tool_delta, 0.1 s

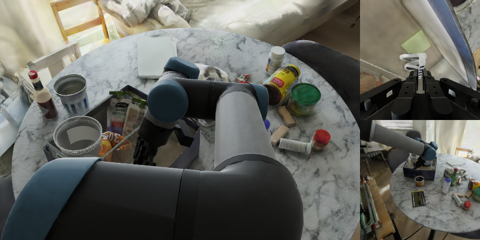R -110 717 443, -40 81 -43, 24 -35 -90, 7. Camera 806, 0 76 65, 100 0 0

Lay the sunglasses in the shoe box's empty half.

R504497507499500500518
